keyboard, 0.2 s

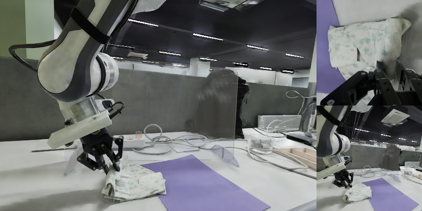R -115 245 430, 44 90 7, -89 44 -14, 25. Camera 291, 1 10 99, 100 -6 0

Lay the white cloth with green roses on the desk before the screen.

> a1 r7 s1 z41
